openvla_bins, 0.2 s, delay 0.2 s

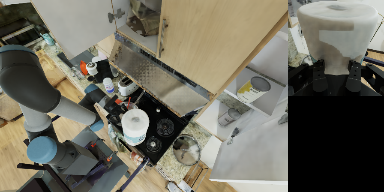R -110 150 833, 73 67 13, -52 67 -53, 41. Camera 1444, 0 -53 -85

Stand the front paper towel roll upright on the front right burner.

157 141 169 132 123 122 6
